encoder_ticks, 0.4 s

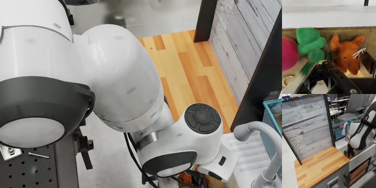R joints 1 78 6 -86 -6 170 5, 617 96 37, 8 9 -99, -5 100 9, 58. Camera 410 -311 973, 10 60 -79, 99 -16 0
2061,2932,2112,1065,1981,3977,2104,58

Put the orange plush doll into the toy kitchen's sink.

2052,2731,2119,865,1984,3975,2113,61
